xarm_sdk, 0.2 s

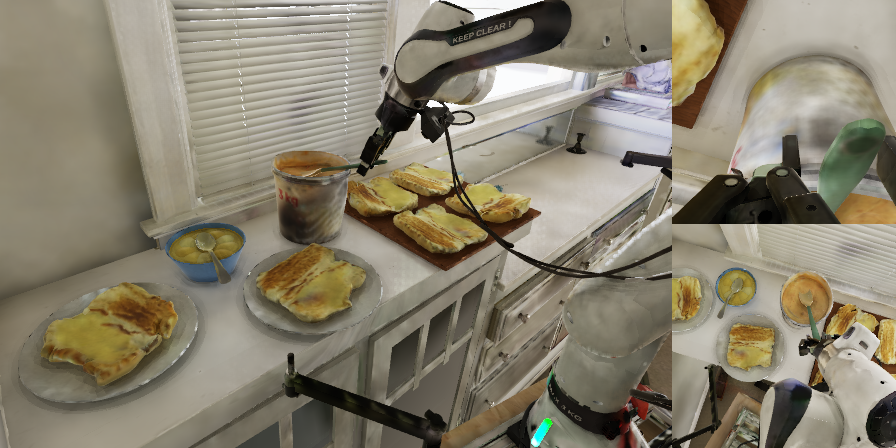R 504 143 187, 32 25 -91, -61 79 0, 44. Camera -224 604 543, 76 -41 -50, -46 -89 2
arm.set_servo_cartesian([503.8, 142.5, 186.7, 179.9, 24.2, -142.2])
arm.set_gripper_position(427)

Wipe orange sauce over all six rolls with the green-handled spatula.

arm.set_gripper_position(41)
